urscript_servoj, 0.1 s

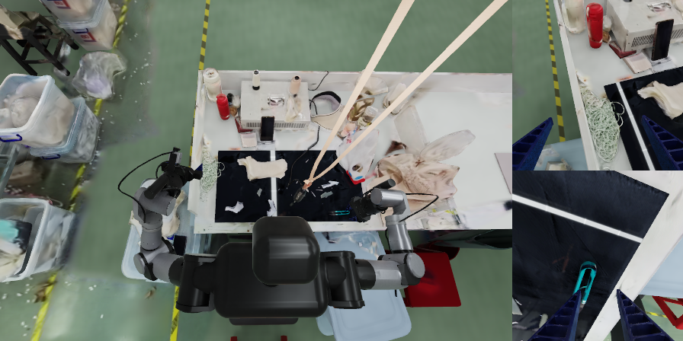R joints -3 -66 -4 -91 -78 91 -21, 242 -445 36, -6 15 -99, -94 -34 0, 42. L joints -14 47 29 -131 59 87 83, 439 323 280, 78 -21 -59, -25 -97 1, 103. Camera 65 49 1215, 34 -2 -94, -1 -100 1
servoj([-0.0474, -1.1462, -0.0673, -1.5895, -1.3551, 1.5810, -0.3626]) # right
rq_move(151) # right
servoj([-0.2364, 0.8150, 0.5044, -2.2796, 1.0225, 1.5242, 1.4500]) # left
rq_move(0) # left

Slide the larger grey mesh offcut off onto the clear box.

servoj([-0.1982, -1.1162, 0.0306, -1.5532, -1.3282, 1.6164, -0.3568]) # right
rq_move(150) # right
